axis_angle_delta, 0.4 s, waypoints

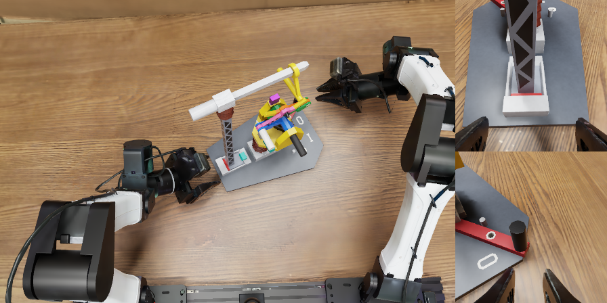R 459 -184 63, 13 86 -50, 99 -16 -1, 22. L 284 94 42, 32 -81 -49, -93 -37 0, 65. Camera 34 27 900, 33 2 -94, -4 -100 -4

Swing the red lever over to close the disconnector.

right position: 0.0 0.0 0.0; rotation: 0.11 0.93 -0.34 0.1; gripper: 2.2
left position: 1.5 -1.3 -1.0; rotation: 0.29 0.22 0.93 2.3; gripper: 6.6
